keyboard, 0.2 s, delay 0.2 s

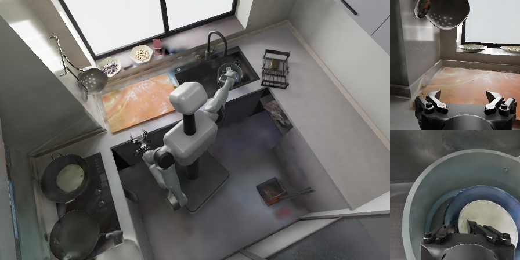R 313 1893 1385, -3 85 53, 97 -11 23, 19. L -460 1604 681, -52 24 82, 84 -3 54, 89. Camera 1776, 0 92 39, 100 0 0

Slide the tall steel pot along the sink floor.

R> a1
